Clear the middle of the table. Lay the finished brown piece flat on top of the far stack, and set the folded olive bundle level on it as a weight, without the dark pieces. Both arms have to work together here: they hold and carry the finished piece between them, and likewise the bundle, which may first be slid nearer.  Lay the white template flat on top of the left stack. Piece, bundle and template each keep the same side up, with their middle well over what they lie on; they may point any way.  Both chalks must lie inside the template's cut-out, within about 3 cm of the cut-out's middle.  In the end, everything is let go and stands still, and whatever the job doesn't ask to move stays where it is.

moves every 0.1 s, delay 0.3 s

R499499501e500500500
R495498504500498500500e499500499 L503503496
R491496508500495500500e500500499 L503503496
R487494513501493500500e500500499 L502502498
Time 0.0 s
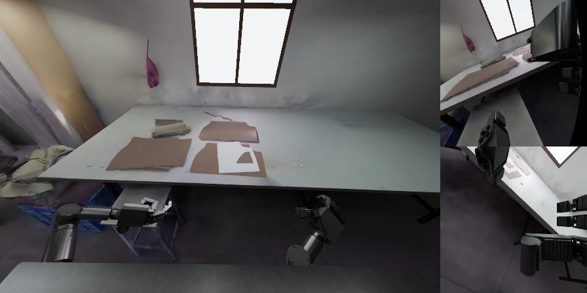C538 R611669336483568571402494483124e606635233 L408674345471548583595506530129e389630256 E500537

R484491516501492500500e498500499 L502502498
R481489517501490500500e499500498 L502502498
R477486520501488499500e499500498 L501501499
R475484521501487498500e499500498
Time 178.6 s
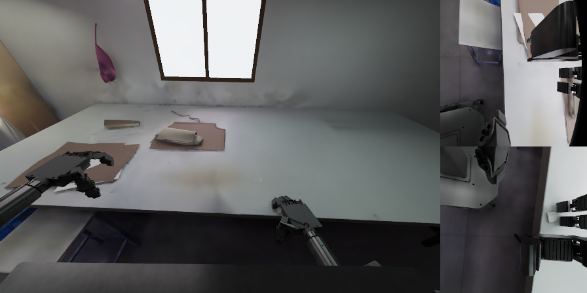C538 R568660314483598496453488413124e615630207 L382611334517599502460505592123e329540252 E500537

hold
R498501498500503500500
R496501497500506500500
R494500496499507501500
R494500496500507500500
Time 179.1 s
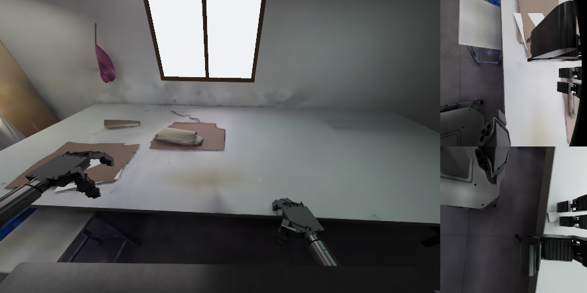C538 R568660312483598496453488413124e615629205 L382611334517599502460505592123e329540252 E500537

R497501498500504500500
hold
hold
hold
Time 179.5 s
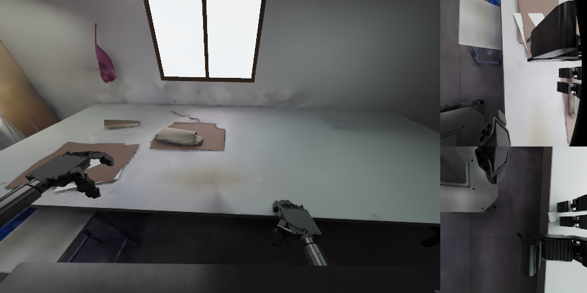C538 R566660311483598498444488418124e603628199 L382611334517599502460505592123e329540252 E500537

R500500498
R500500497
R500501498
hold
hold
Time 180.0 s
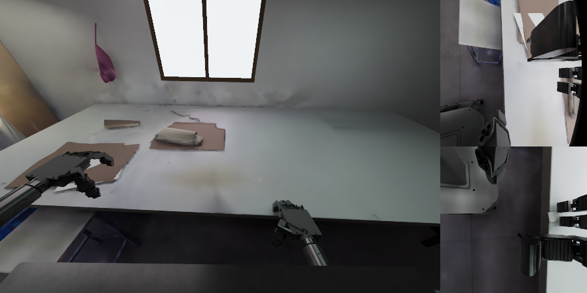C538 R565660311482598498444488418124e602628199 L382611334517599502460505592123e329540252 E500537

hold
R500501506
R500501513
R500489512
R500477508501499500500
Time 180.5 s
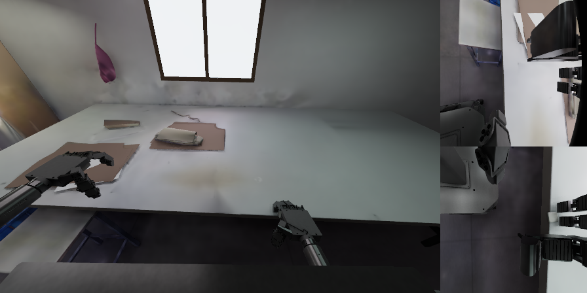C538 R565660311482598498444488418124e602628199 L382611334517599502460505592123e329540252 E500537

R504484511508493501484
R508495514514488502484
R511501514517484500485
R512504514519482500482
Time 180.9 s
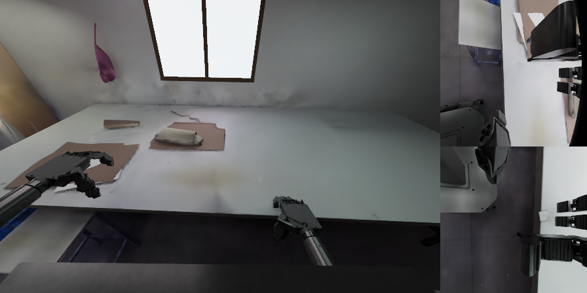C538 R566656314483598497444488418121e602630204 L382611334517599502460505592123e329540252 E500537

R513506514519483499485
R514507514518483498483
R514504518523479498484e595481569
R513499520528475499483e586477583
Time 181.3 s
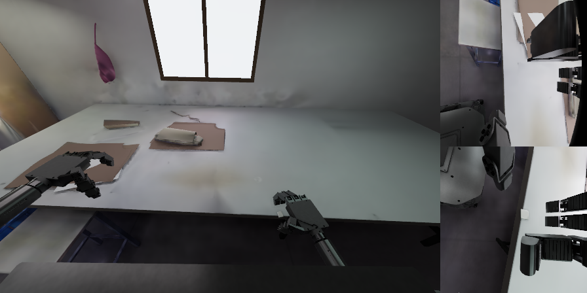C538 R570654321474595519465509407075e620625202 L382611334517599502460505592123e329540252 E500537

R509494513522481498500e553482559
R504493504512489497500e523489528
R501499501503498498500
hold
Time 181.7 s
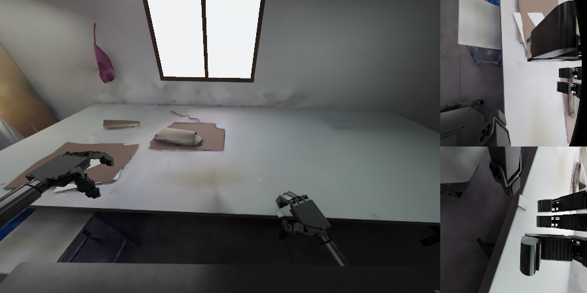C538 R574659326469590532480527406046e639622216 L382611334517599502460505592123e329540252 E500537

hold
hold
hold
R499507499506500503500
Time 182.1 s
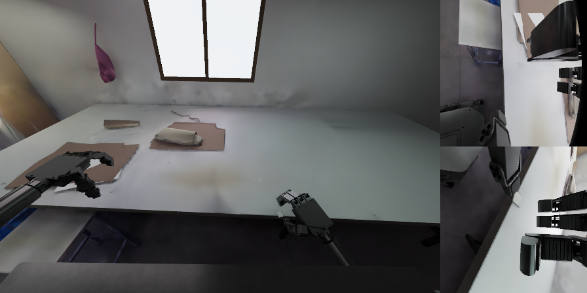C538 R576656328469586539489538408046e645619223 L382611334517599502460505592123e329540252 E500537

R499513498512500505500
R499514498514500504500
R498514498514500505500
R498507499508500503500e486509518
Re500500509
hold
